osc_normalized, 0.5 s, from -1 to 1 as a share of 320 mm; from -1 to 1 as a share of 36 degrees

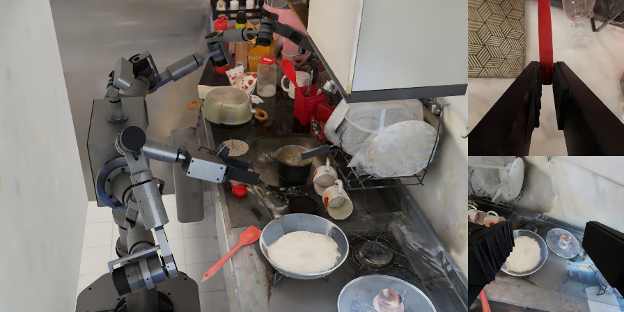R 285 -515 428, 93 1 -37, 12 -95 28, 72. L 732 437 320, 80 31 -51, -34 94 3, 11. Camera 110 -1553 1196, 11 82 -56, 99 -14 0

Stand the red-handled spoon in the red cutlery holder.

[0.000, 0.000, 0.000, 0.000, 0.000, 0.000, -1.00, 0.021, 0.010, -0.079, -0.012, 0.058, 0.002, 1.00]
